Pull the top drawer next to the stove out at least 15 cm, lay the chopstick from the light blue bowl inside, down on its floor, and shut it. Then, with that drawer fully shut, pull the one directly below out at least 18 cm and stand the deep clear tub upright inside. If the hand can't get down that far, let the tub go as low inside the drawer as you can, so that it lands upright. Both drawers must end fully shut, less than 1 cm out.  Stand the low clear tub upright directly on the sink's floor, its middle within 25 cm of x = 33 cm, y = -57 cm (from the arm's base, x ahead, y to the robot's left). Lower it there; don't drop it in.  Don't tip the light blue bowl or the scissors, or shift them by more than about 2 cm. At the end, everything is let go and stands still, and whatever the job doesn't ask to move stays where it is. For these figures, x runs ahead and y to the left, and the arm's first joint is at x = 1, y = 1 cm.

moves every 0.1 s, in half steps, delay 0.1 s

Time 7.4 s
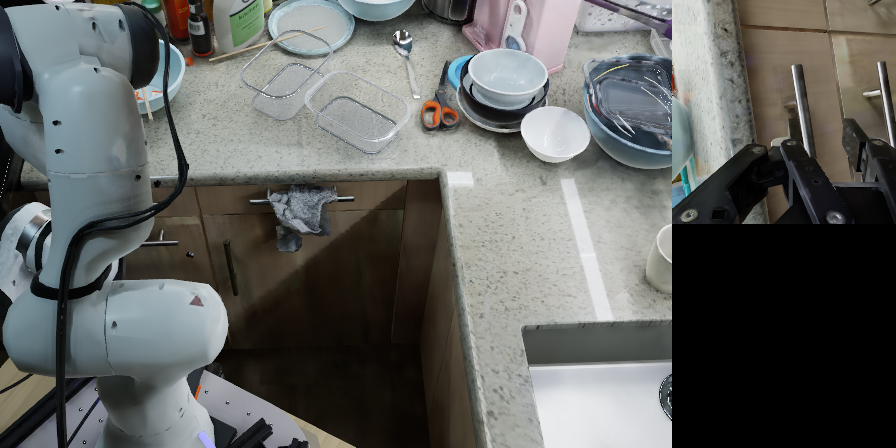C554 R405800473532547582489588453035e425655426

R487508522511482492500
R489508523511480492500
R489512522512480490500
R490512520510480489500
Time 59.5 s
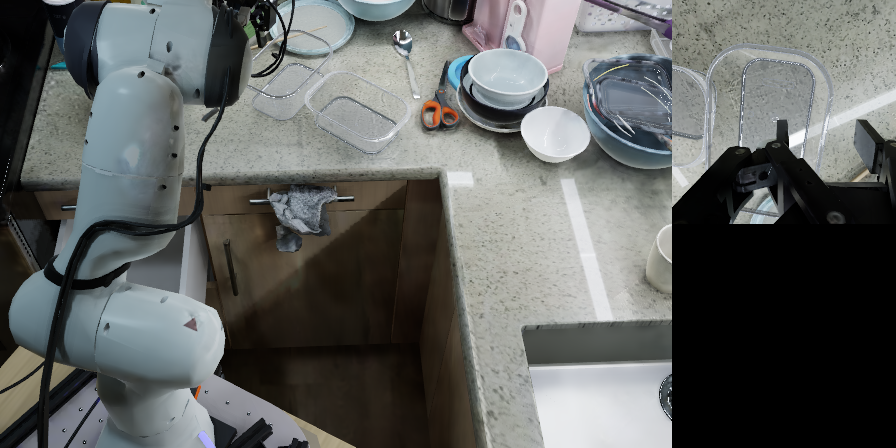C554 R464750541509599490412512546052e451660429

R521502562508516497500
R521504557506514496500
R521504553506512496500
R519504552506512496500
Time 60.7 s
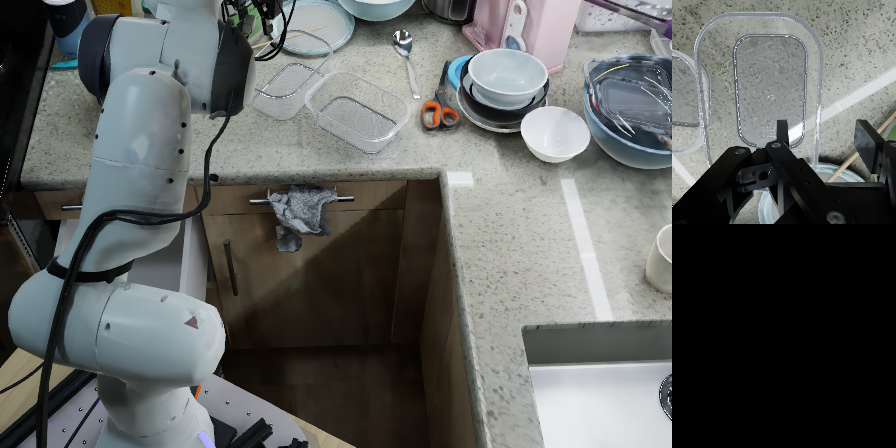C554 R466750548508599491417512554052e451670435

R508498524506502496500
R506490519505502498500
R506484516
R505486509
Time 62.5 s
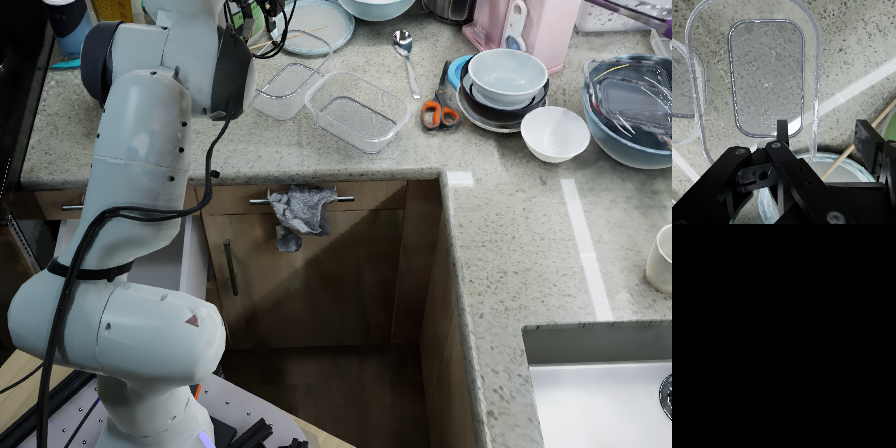C554 R467750551509599493418512556052e451673437

R501496498
R501526494500498500500
R500556487500496500500
R501554489
R505562494
R509564495
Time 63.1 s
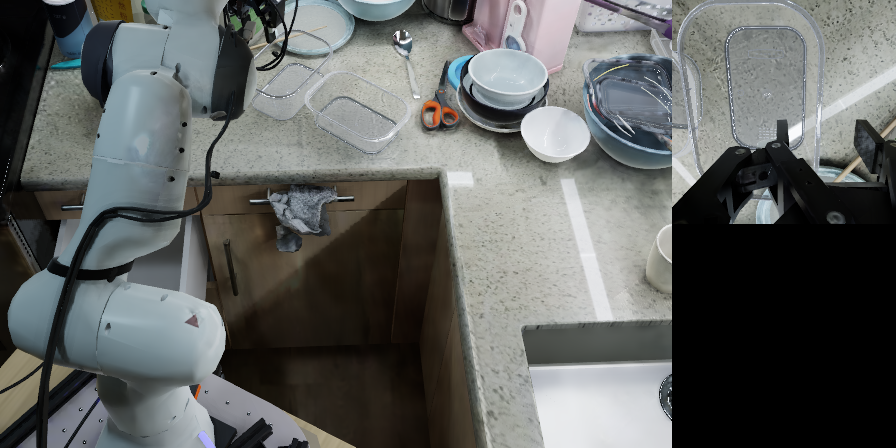C554 R467758549509599491417512555052e451672436

R511564501505498498500
R511564501505498498500
R512556503
R510548507
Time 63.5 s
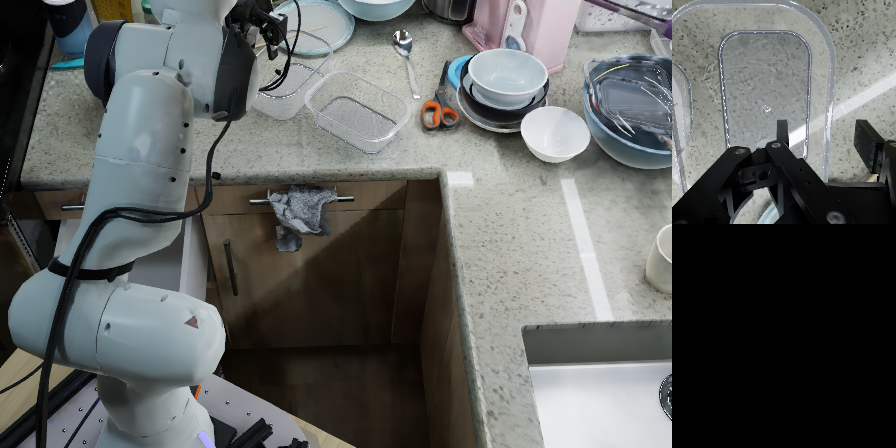C554 R467766548509599491417512554052e452672436

R508532511
R506522514
R507514517
R507510517505500498500
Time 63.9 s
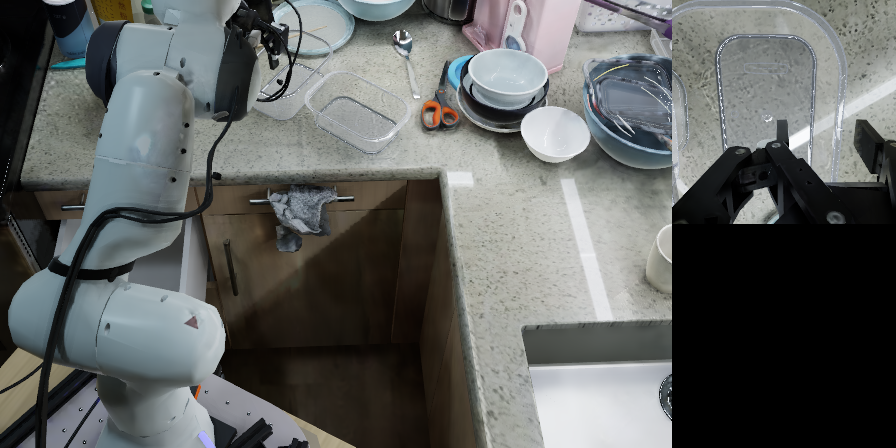C554 R468769547508599491417512554052e453672436

R507510517505500498460
R507510517505500498460
R506510514504500497460
R504508511503500499461
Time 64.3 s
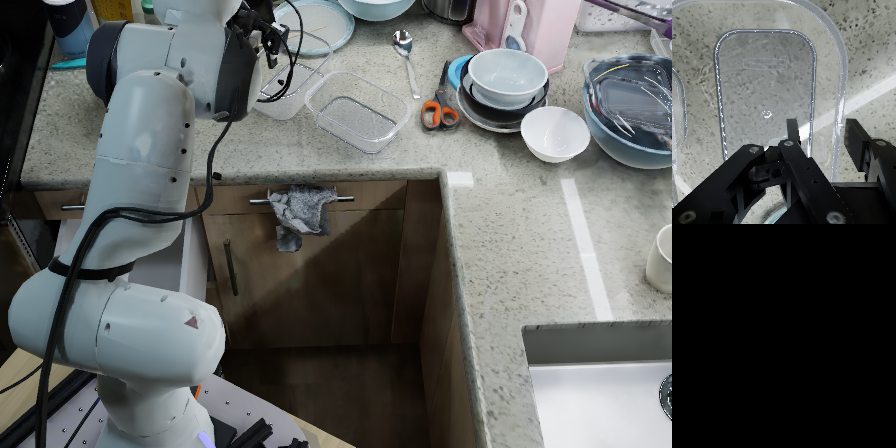C554 R468770548509599493416512554028e453673436

R501504507503500499472
R501500507503500499482
R500498504500500500493
R501496503
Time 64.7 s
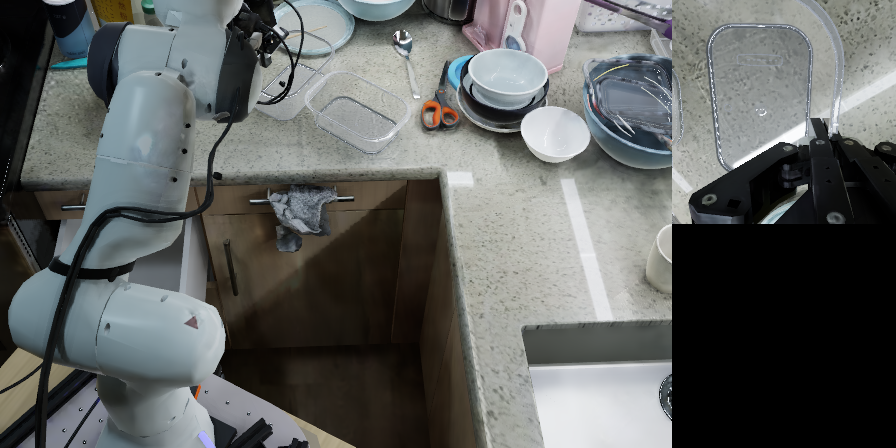C554 R469771549510599494416511554004e453673437

hold
hold
hold
hold
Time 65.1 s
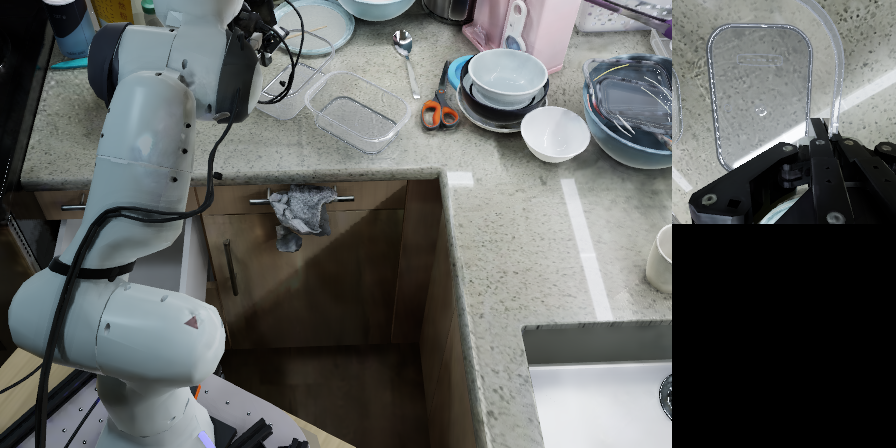C554 R469771549510599494417511554004e453674437

hold
R497498496
R498472495
R497446496
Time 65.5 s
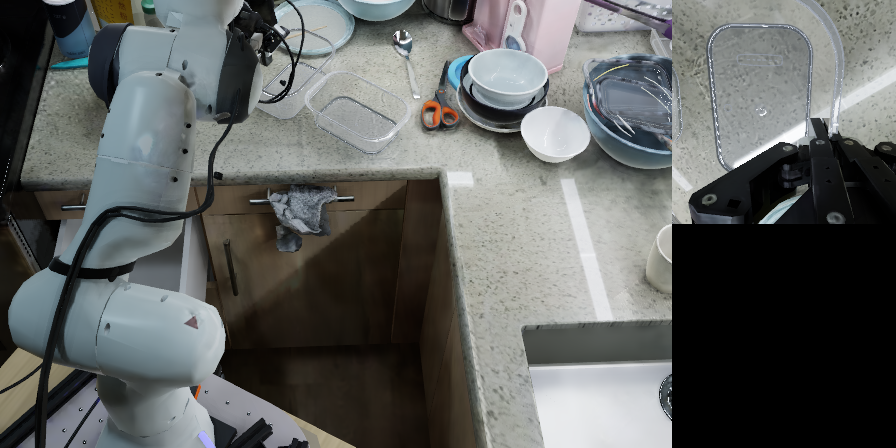C554 R469770549510599494417511554004e453674437

R495422493
R489408486
R479400461
R467398439
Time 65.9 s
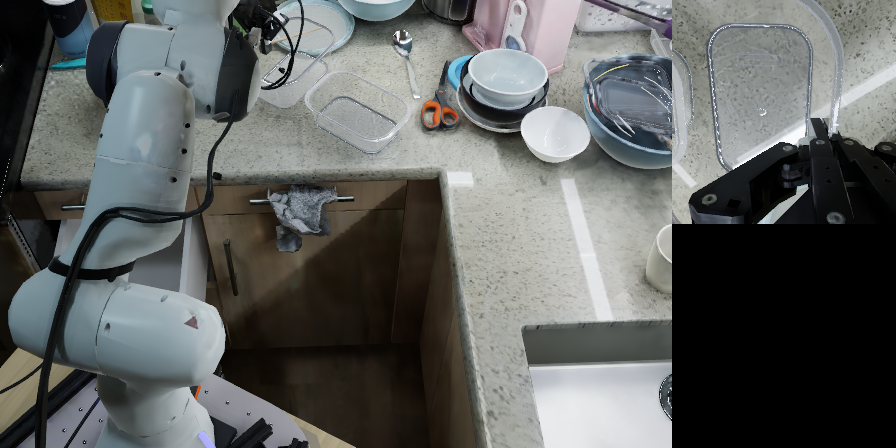C554 R469760550510599494417511555004e452671435

R470426439
R476454444
R485480453
R492496463
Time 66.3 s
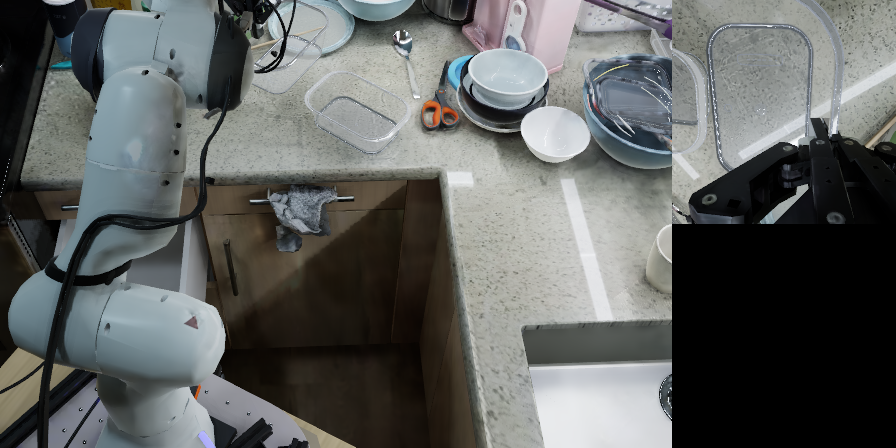C554 R466751546511599495416512553004e451663432

R493500468
R495498473
R494496477
R491500482
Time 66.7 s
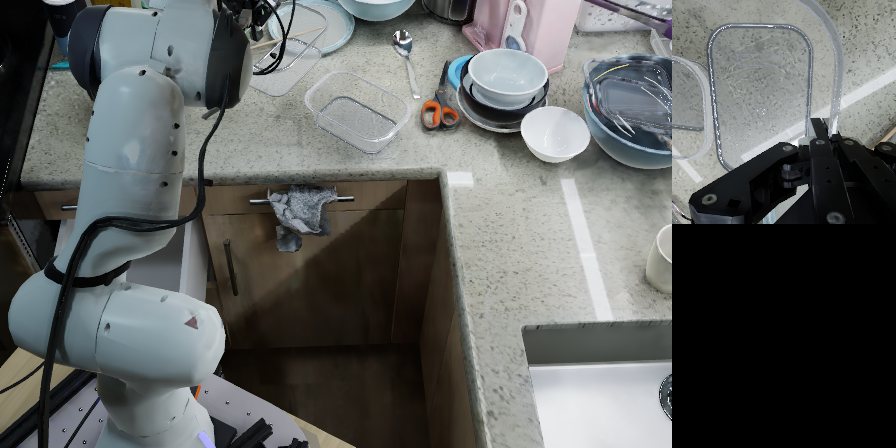C554 R466750544510599494417512554004e451661430

R491508487
R495514493
R496516498
R501510503
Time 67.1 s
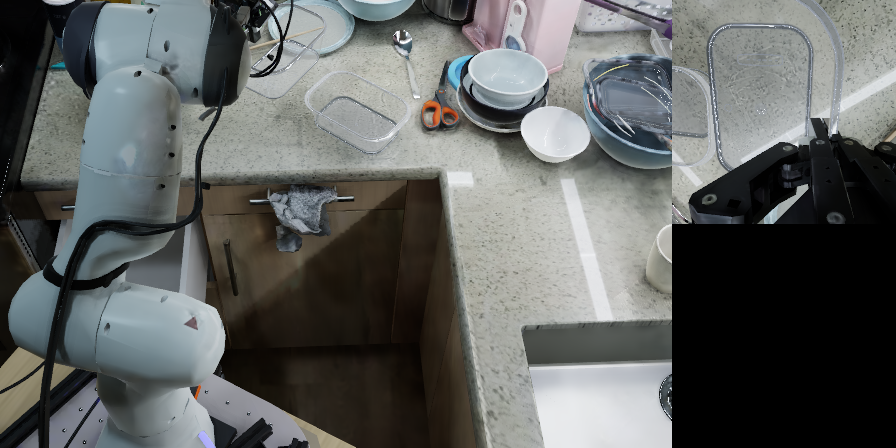C554 R465750542510599493416512554004e451659429

R502504505
R502500505
R501498507
R501498507
R501500507
R501500507
R500500504
R500500504
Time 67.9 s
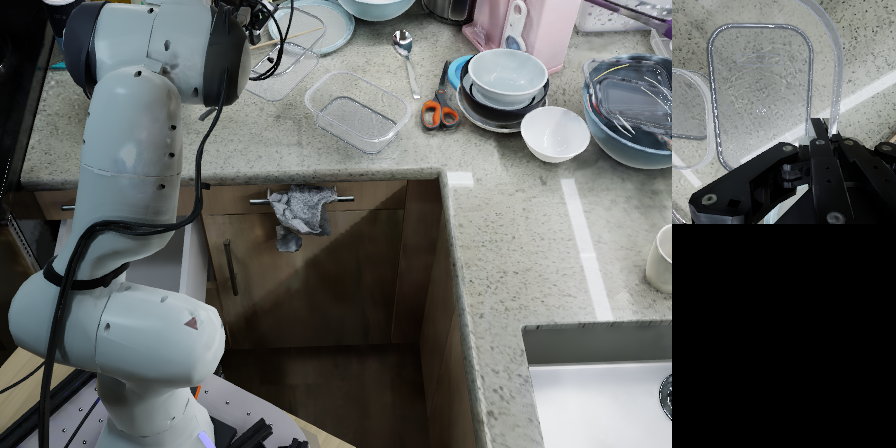C554 R465751542509599494417511554004e451659429

R500502504
R501502503
R499504502
R499504502
R500504500
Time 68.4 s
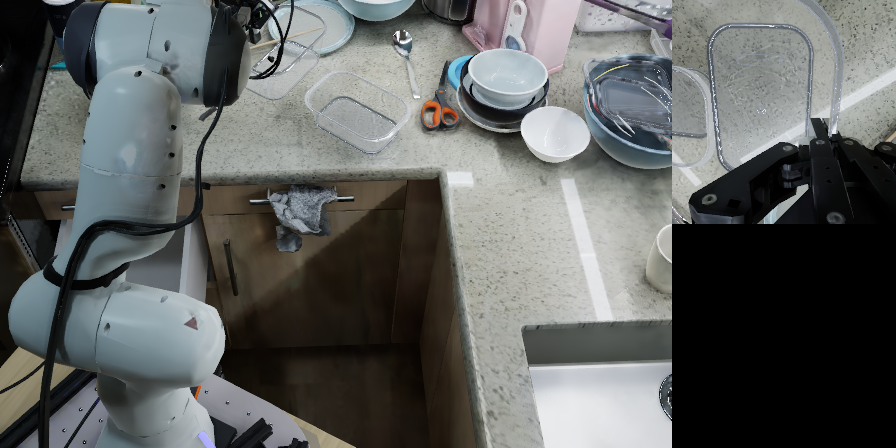C554 R465751543509599494417511554004e451659429

hold
hold
hold
hold
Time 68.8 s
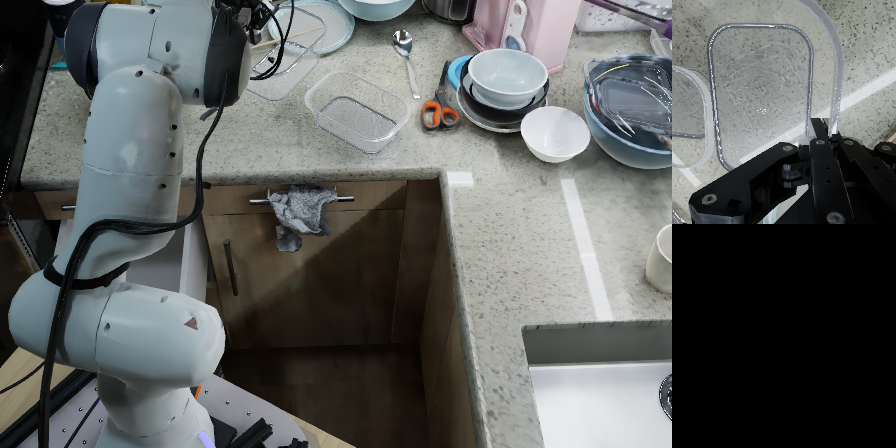C554 R465751543509599494417511554004e451659429

hold
R485490472497486501496
R470482447497472501496
R464480438497468501496
R458470417499462502496
R459466406501458503496
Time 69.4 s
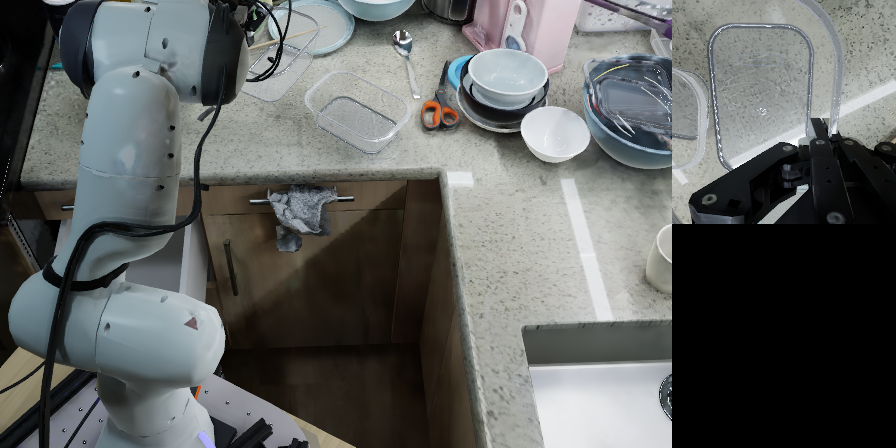C554 R460750539509599493411511543004e450655426

R467468408501462503496
R466468401501460503496
R464470396501456503496
R468474406501460503496
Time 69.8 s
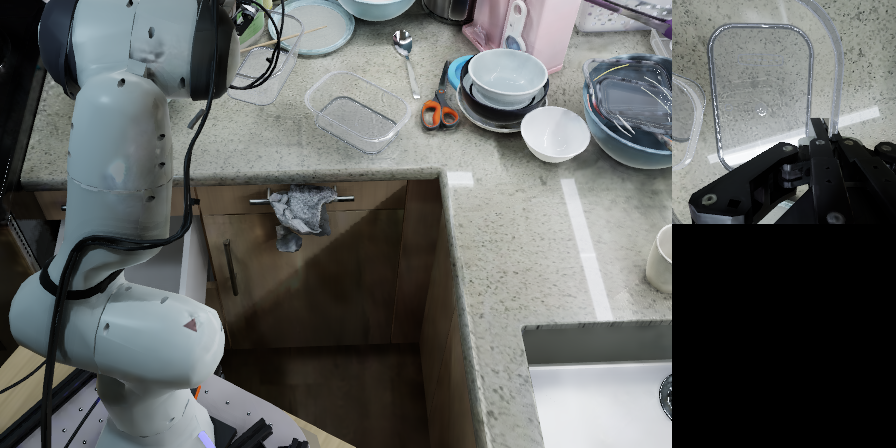C554 R454746529508599493404510525004e449646418

R466476401502460501496
R463476397502458501496
R468482406504462502496
R467484399504460500496
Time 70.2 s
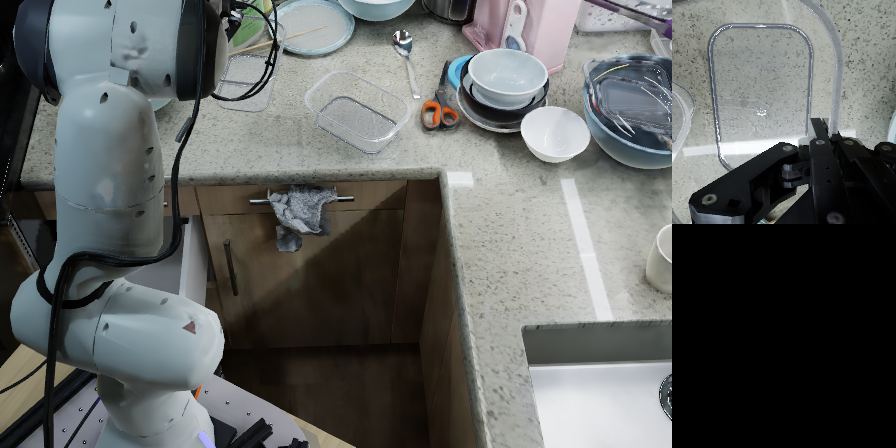C554 R448743519508599493401508506004e447639409

R467488395505458498496
R471490401504460497496
R470496396504460495496
R470500394505460494496
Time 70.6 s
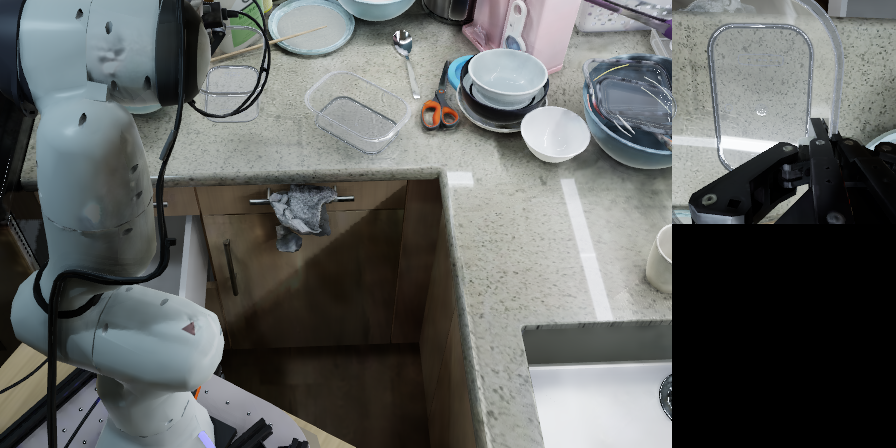C554 R442742508509599494401508487004e443633400

R475504396508460493496
R475510392509460491496
R476514390510462489496
R476518390510462489496
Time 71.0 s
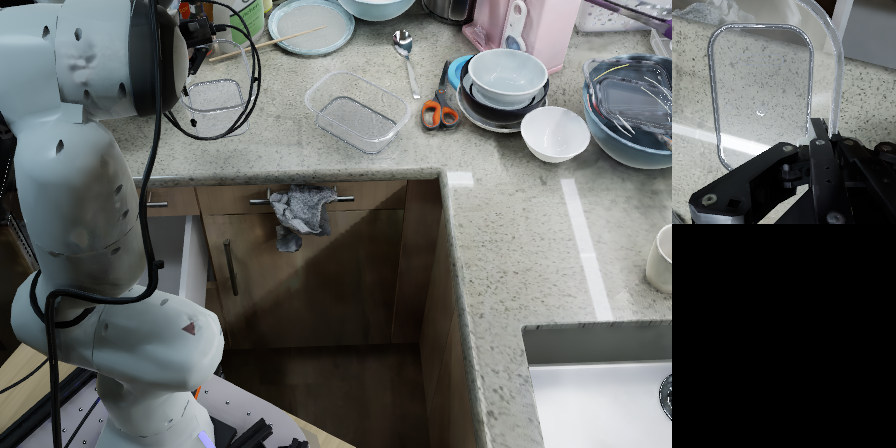C554 R436744496512599496405511469004e439629390

R476524390510462485496
R478530391512462484496
R481532393513462482496
R493524414512470484496
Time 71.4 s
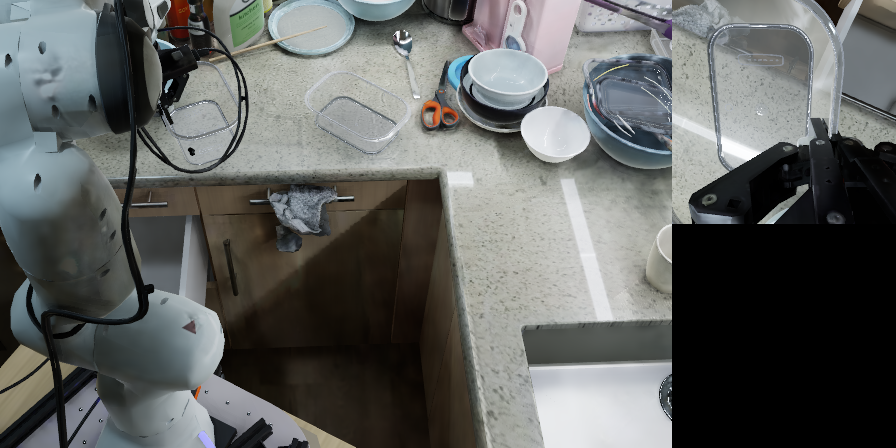C554 R430749483517599501412515454004e435626380

R497524416512470484496
R494524417513468482496
R490530411513466482496
R493524423512472484496
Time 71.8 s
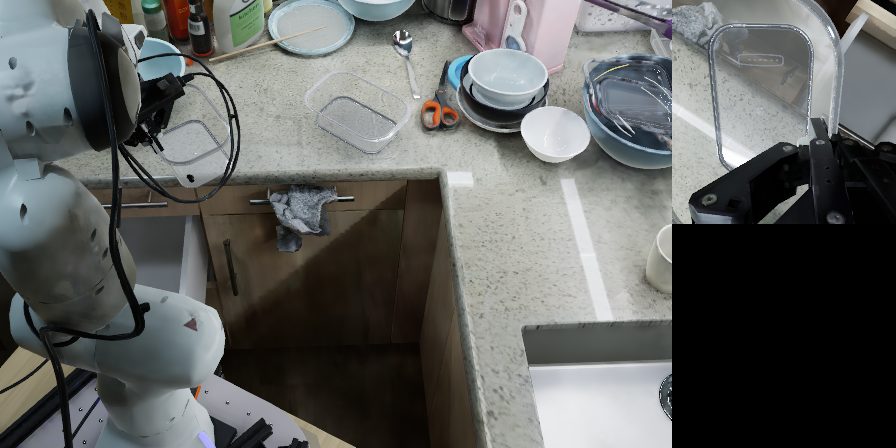C554 R427754473522597506420521444004e432625372

R492524420512472484496
R493526419513470482496
R488532412516468481496
R492524425514474485496
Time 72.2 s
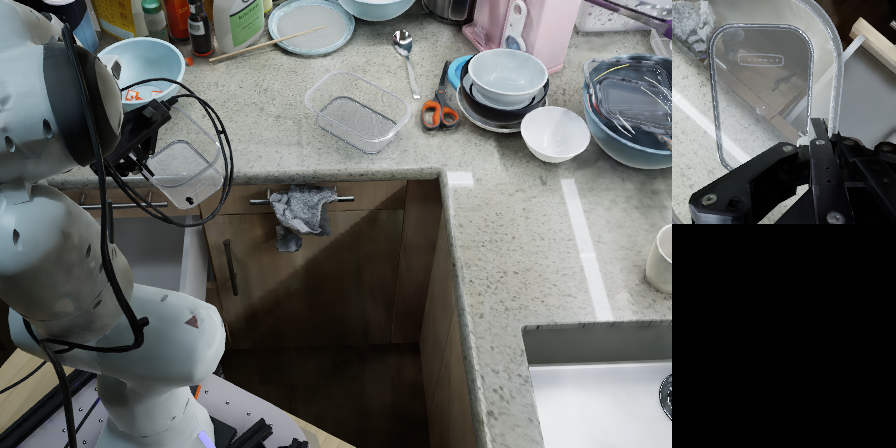C554 R423759462527596511431527433004e430624365

R490530426513472486496
R489534428512470486496
R484542423510466485496
R491532440510476489496
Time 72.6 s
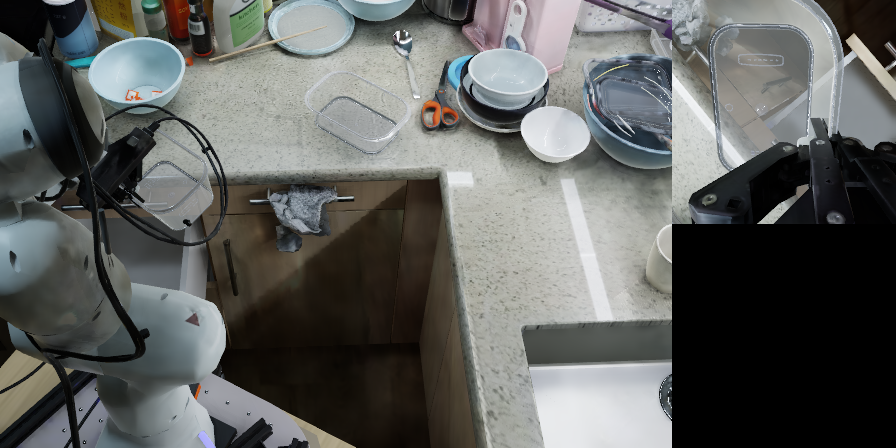C554 R419765453531594517443532425004e427625361

R489540446506472492496
R486548451502468492496
R483554452499468493496
R479572456490466497496
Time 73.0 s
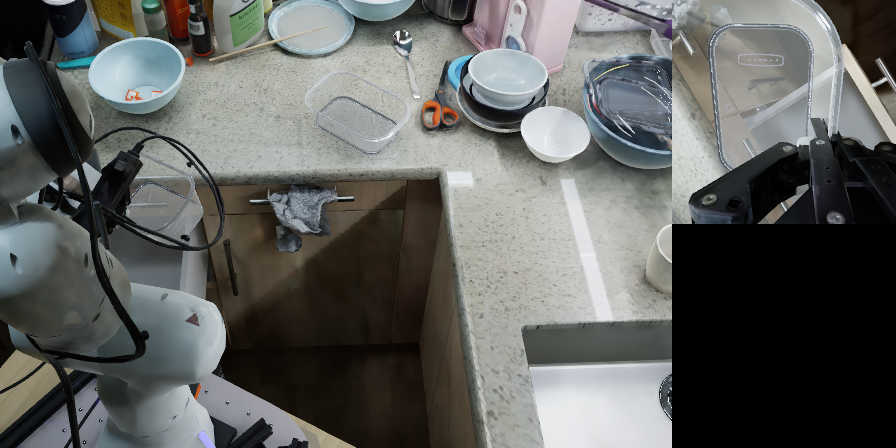C554 R416771446533592521456535417004e426625362

R473586464484464501496
R475580474482470505496
R467588486475472510496
R457594497470470512496
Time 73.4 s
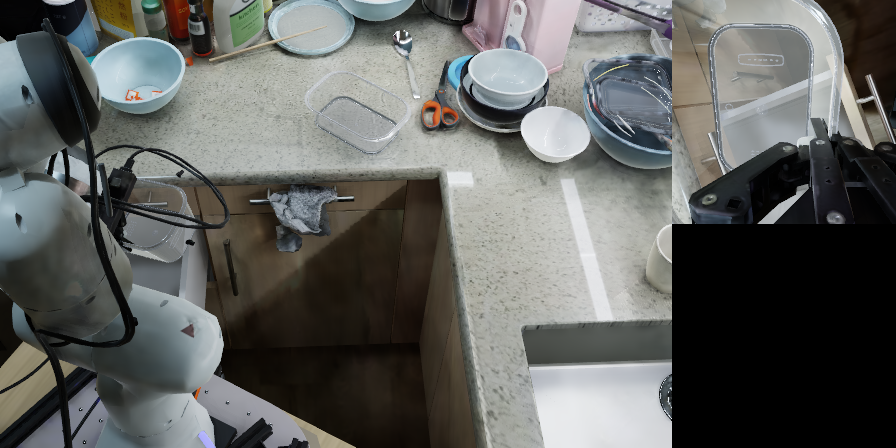C554 R414780442533592521473530409004e428626374

R460582500472476511496
R458590504471480510496
R459596507472480511496
R460604509472478511496e565586663
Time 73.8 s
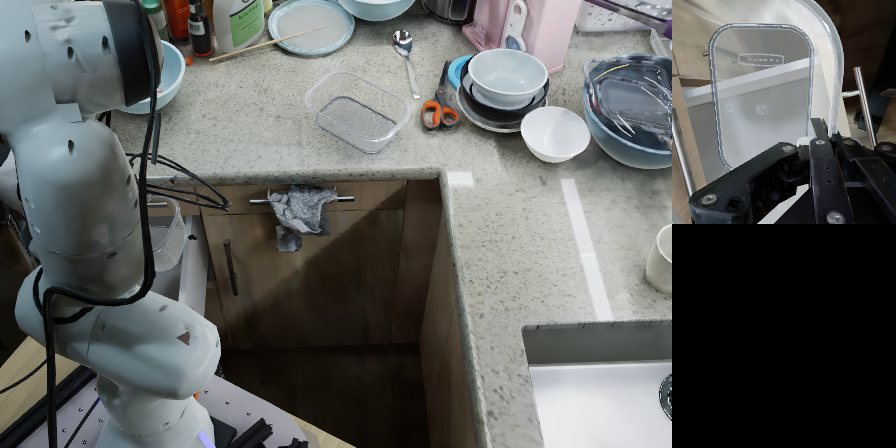C554 R410791444528595513483518403004e437632396

R460610509476482513496e552596652
R457614510480484513496
R456612512485486513496
R463590508489490508496
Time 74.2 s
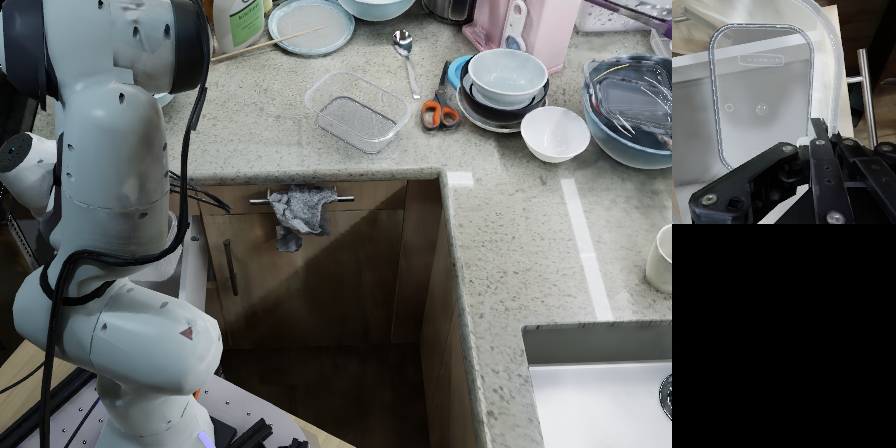C554 R405805447522597506489508401004e444643414

R462588510496496509496
R462586515501500512496
R460590518506504514496
R463574511505504513496
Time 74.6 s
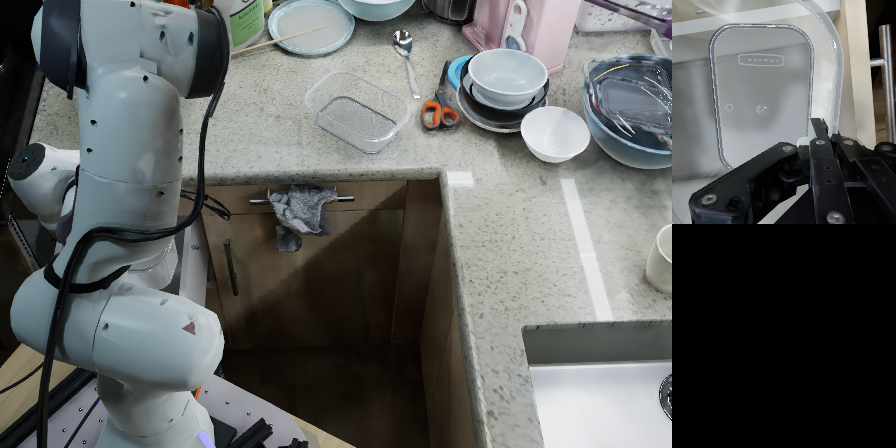C554 R402817451519598505490507401004e446655426

R461578512506504516496
R457580515506506519496
R455586520508506520496
R459570511505504518496
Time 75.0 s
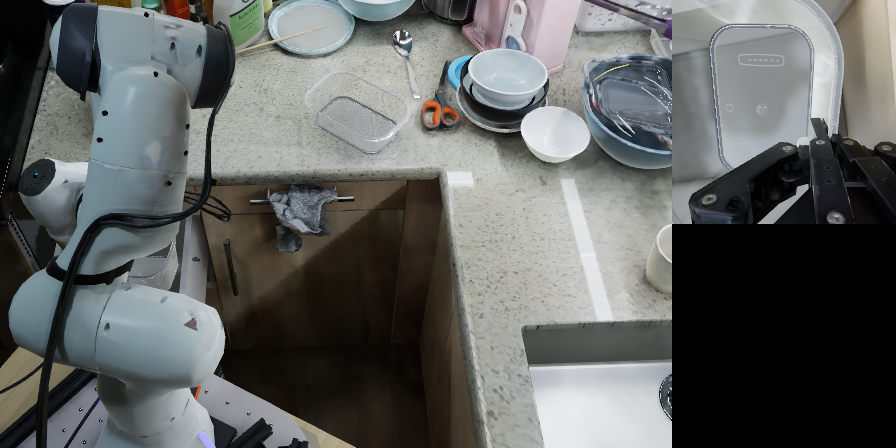C554 R400828456515598509486511402004e446666434

R460574514505504518496
R462576519505504518496
R463572522507504517496
R466580524506500516496
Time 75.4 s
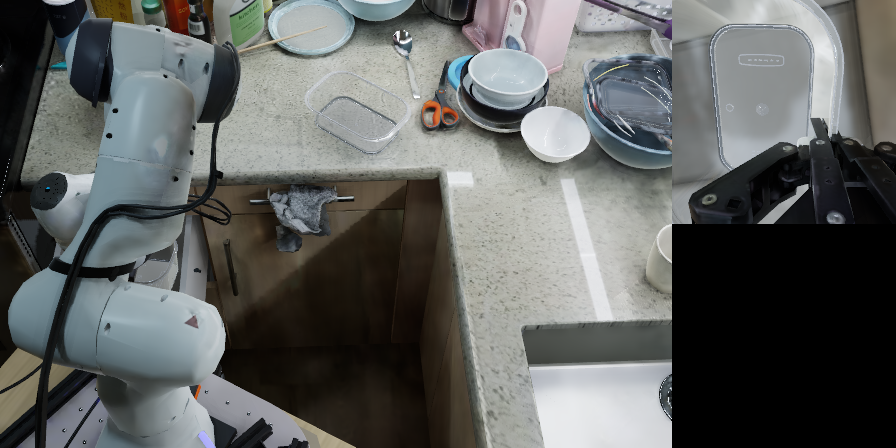C554 R398839461511599512482514403004e447677439

R467584522505498518496
R469578518503496517496
R470584512499490515496
R472588507496484513496
